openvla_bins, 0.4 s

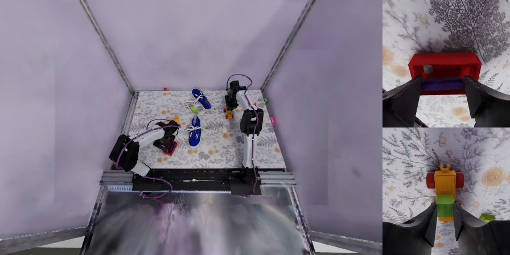R 297 -145 1108, -2 19 98, 99 -11 4, 24. L -158 129 981, -23 38 89, 42 -79 45, 63. Camera 953, -2 -50 -87

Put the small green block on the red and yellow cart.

128 128 128 128 129 128 145 128 128 128 128 128 129 230
